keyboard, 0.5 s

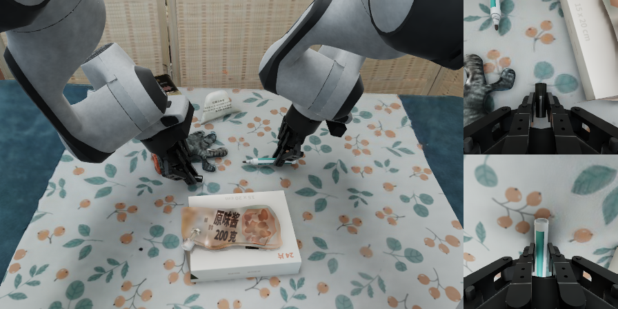R 138 651 647, -30 95 -2, 6 0 -100, 15. L -71 648 580, 46 89 -5, -7 -2 -100, 15. Camera 679, 3 71 71, 100 -4 0

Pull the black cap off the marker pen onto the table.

R> s1 z23 L> z13
